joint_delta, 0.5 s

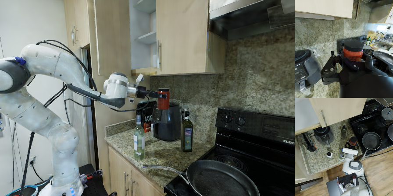R joints 7 -38 -25 -145 -120 155 -71, 514 -193 451, 83 -53 -17, -53 -85 0, 72. Camera -39 -740 550, 61 78 -14, 79 -62 -2

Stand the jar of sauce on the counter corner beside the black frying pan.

R510528444447357408647459
